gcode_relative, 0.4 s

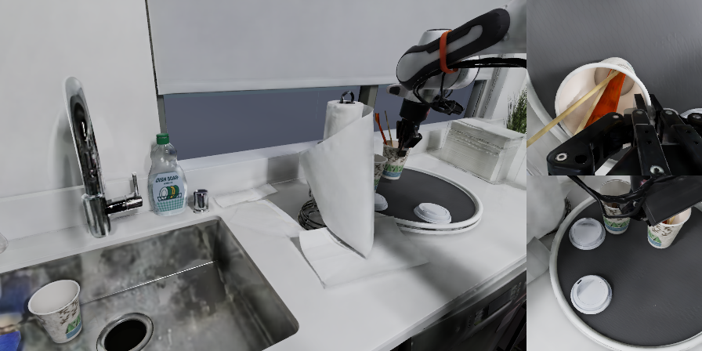R 756 -165 147, 12 -4 -99, -91 40 -12, 6. Camera 123 563 437, 84 -35 -41, -37 -93 3

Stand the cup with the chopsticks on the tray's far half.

G91 G1 X-0.1 Y-0.2 Z-9.9 A0.0 B0.0 C0.0 S0.2
